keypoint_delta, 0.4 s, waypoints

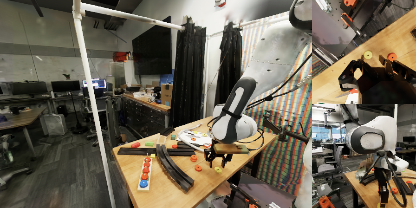R 317 492 544, 0 100 -1, -100 1 6, 59. Camera 524, -1 24 97, 100 3 0

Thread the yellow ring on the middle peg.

R509506495495501503504499501
